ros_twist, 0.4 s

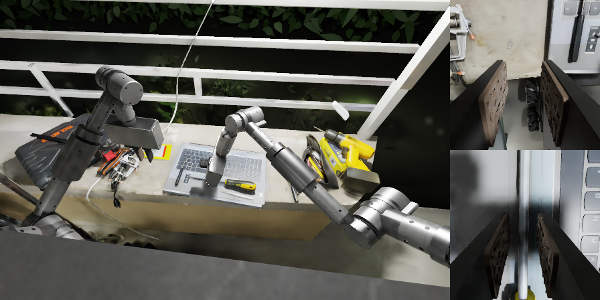R 489 109 41, 1 26 -97, 100 -7 -1, 19. L 480 319 150, 0 0 -100, -6 -100 0, 24. Base. Head 7 51. Camera 85 9 722, 62 7 -78, 12 -99 0

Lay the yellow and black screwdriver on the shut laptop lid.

right_twist: {linear: {x: -0.015, y: -0.009, z: 0.079}, angular: {x: -0.01, y: 0.00, z: 0.02}}
right_gripper: {position: 0.019}
left_twist: {linear: {x: 0.000, y: 0.000, z: 0.000}, angular: {x: 0.00, y: 0.00, z: 0.00}}
left_gripper: {position: 0.024}
cmd_vel: {linear: {x: 0.000, y: 0.000}, angular: {z: 0.000}}
head: {pan: 0.00, tilt: 0.00}
